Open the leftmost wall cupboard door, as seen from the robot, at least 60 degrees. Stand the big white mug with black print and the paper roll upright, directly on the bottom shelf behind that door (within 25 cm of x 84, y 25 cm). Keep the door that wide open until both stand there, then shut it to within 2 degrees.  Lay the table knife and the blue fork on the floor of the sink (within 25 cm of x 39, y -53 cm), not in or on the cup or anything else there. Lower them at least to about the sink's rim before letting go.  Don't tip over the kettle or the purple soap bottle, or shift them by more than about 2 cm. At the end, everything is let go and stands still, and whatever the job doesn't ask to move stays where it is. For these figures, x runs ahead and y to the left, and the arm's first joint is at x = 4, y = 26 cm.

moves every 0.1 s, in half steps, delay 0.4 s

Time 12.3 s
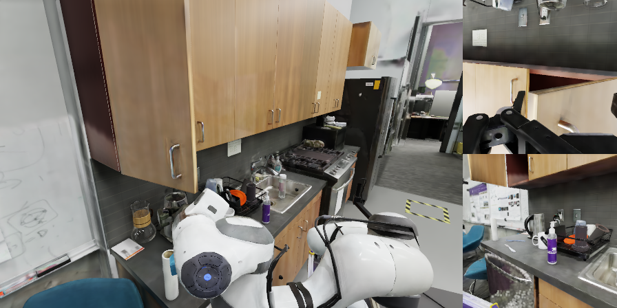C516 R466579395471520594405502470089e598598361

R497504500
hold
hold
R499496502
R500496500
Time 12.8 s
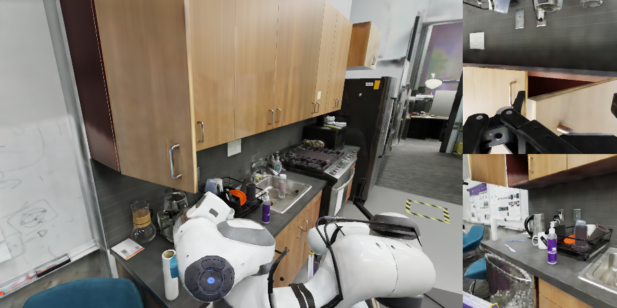C516 R466581395469520593405499468089e599598361

hold
hold
hold
R485522503497498498500e492494504
R456582514490494493500e485494503
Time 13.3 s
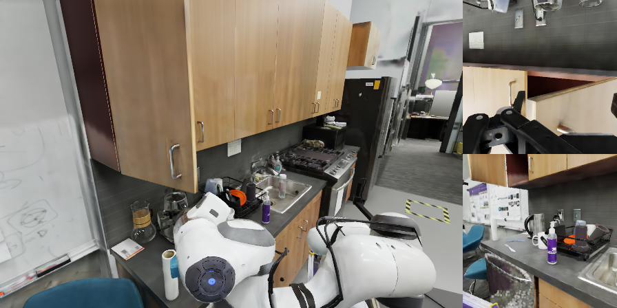C516 R466581395469519593405499468089e599598361

R421668530480488487500e475494506
R400756544471484482500e462496506
R426708541475490486500e468500503
R442742543470490487500e466500504
R462766534460488487500e470496507
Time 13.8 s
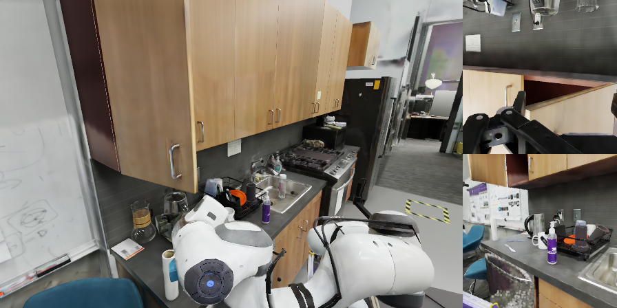C516 R463587395467522592406500466089e598597361

R477708523466492489500e480494507
R496710525465496490500e477494507
R507688520466498492500e478492509
R511658519469500494500e480490510
R510598520478502496500e484492508
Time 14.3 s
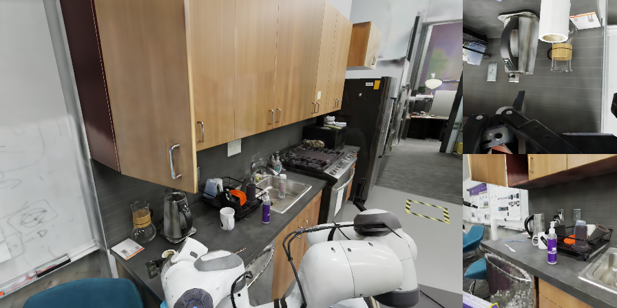C516 R449638401461542582411503455089e593597362

R503544520486504499500
R499514517490504500500
R497504518493504500500
R497504518494504501500
R498504519496506499500
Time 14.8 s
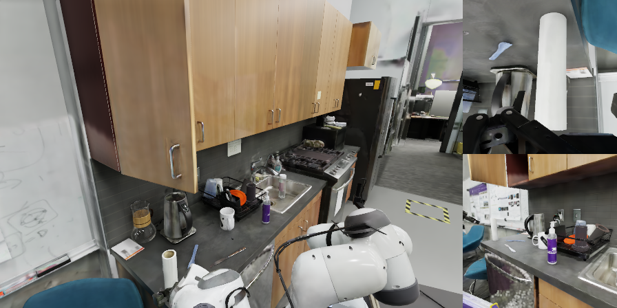C516 R450664402460554574412500452089e591596363

R495502519
R495500516
R495498509
R496496502
R497496498
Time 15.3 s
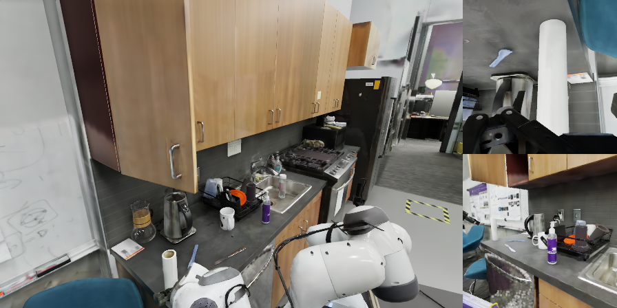C516 R451664402461557572412499453089e590595364

R497494498
R497494498
R497494498
R498496499
R499496502
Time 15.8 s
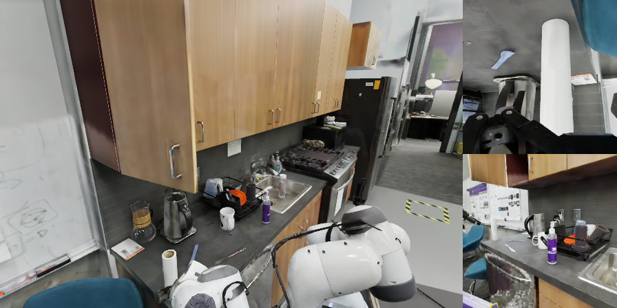C516 R450665404462558572411498455089e589595364

R500496503
hold
hold
hold
hold
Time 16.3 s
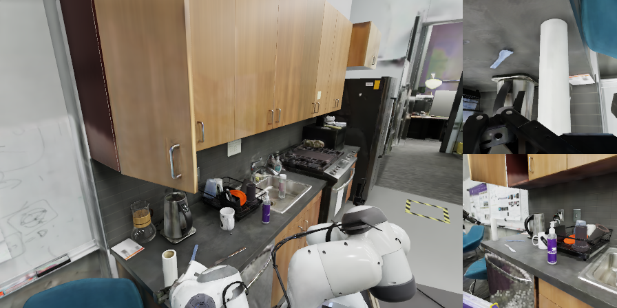C516 R450664404462557572411499454089e589595364

hold
hold
hold
R493520520508500503500
R484540541514500508500
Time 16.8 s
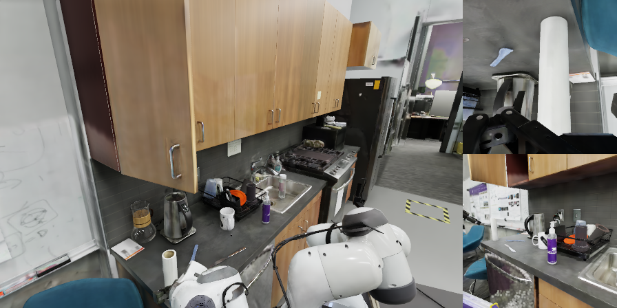C516 R450664404462556573411499454089e589598363

R477554556520500510500
R465562572522498514500
R456560580521498516500
R456552577518498516500
R456542577515498514500
R454532576510498513500
R460522562505496509500
R465516549502496507500
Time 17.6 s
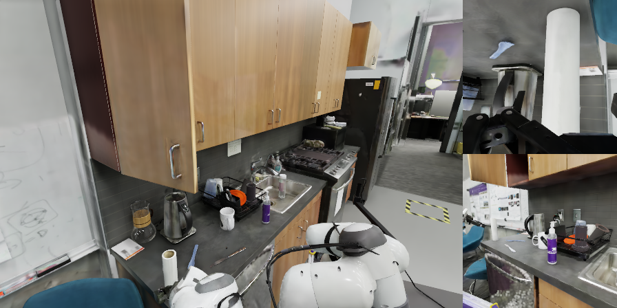C516 R446671414461547579411502455089e585606359

R476512525498496506500
R484510508496496505500
R488510496496496505500
R490510493498496503500
R490510493498496503460
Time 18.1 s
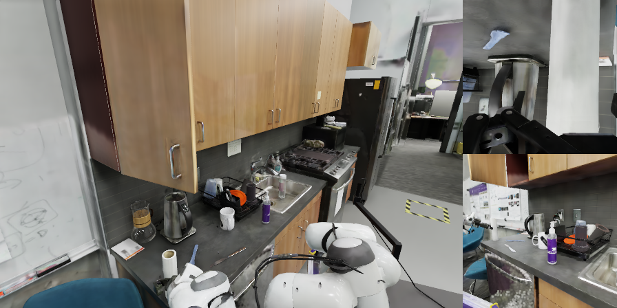C516 R440675428460540582410501456089e578614358

R491510495498496503460
R492510497498496503460
R494510498498498503460
R497506500496500502460
R500504500497500500460
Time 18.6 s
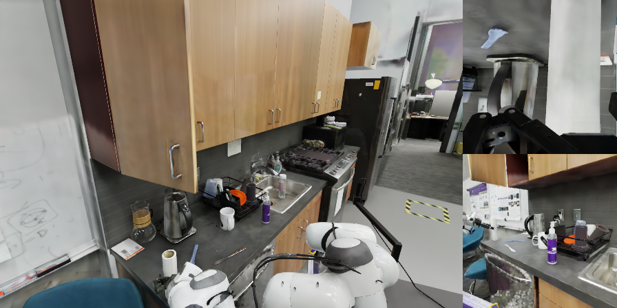C516 R439675428459539582411501455080e577615359

R501504498496500499460
R501504498496500499460
R501504498496500499460
R502504497
R502504497
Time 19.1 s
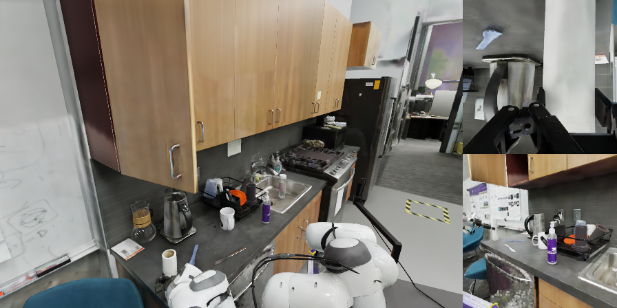C516 R438676428457538582411499454051e576615359

R502504497
R504504498
R510460500500498500490
R518414503501494498490
R541388532501486498490
